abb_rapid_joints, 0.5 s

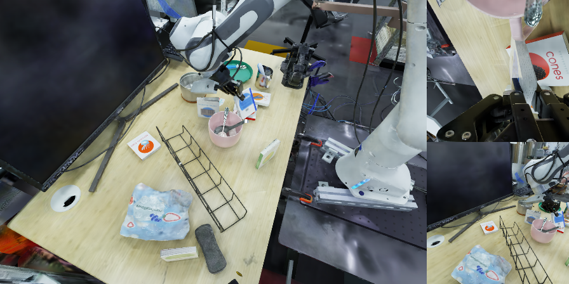R joints -19 32 14 -103 -21 96 110, 468 -123 103, -61 -20 -77, 78 -33 -53, 14. Camera 320 497 684, 23 -53 -82, -92 -39 0
MoveAbsJ [-18.8,32.5,14.1,-102.8,-21.4,96.2,109.5], vmax, fine, tool0;
g_MoveTo 14.1;

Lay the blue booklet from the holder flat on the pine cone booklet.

MoveAbsJ [-17.9,33.3,13.3,-102.1,-23.0,96.8,110.9], vmax, fine, tool0;
g_MoveTo 0.0;
